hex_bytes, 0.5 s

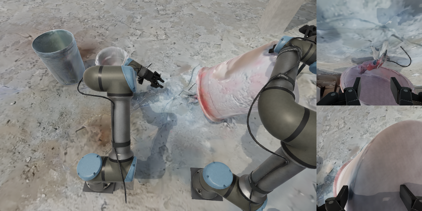R 661 597 767, -21 76 61, 94 33 -8, 88. L 53 987 884, 80 59 -11, 14 0 99, 54. Camera 1195, 2 82 57, 100 -2 0

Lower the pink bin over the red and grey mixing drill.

7FE6D68637877E07C6000800800800800800800615
